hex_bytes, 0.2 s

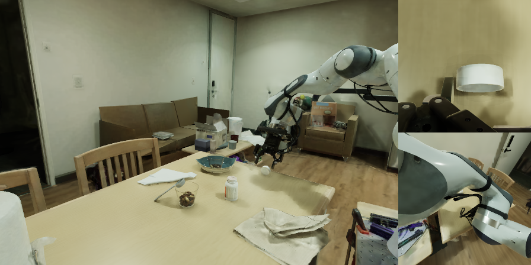R 324 430 1056, -39 80 -46, -79 -3 61, 80. Camera 469, 0 24 97, 100 -1 0

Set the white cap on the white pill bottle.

82B8017F080C52E811164
